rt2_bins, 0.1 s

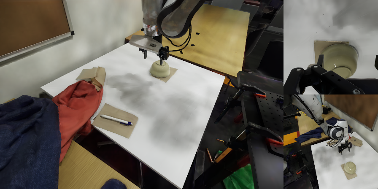R 602 -190 132, -6 -27 -96, 98 -17 -1, 88. Camera 453 450 508, 21 -70 -69, -93 -36 9

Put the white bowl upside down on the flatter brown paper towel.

0 128 128 128 129 128 128 0
